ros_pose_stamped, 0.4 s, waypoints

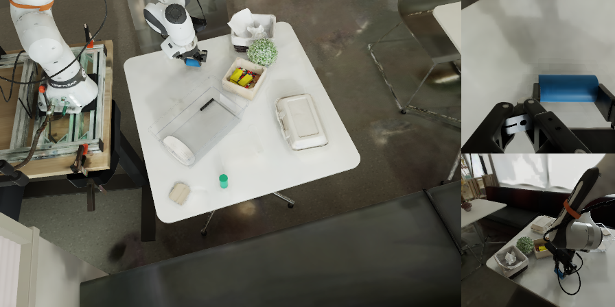R 445 124 42, 7 25 -96, 95 -30 -1, 60. Camera 497 -901 1200, 4 45 -89, 99 -12 -2
pose: {position: {x: 0.4445, y: 0.1235, z: 0.0423}, orientation: {x: -0.799, y: -0.586, z: -0.105, w: 0.082}}
gripper: {position: 0.0597}

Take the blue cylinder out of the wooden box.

pose: {position: {x: 0.4540, y: 0.1298, z: 0.0287}, orientation: {x: -0.799, y: -0.584, z: -0.114, w: 0.082}}
gripper: {position: 0.0200}
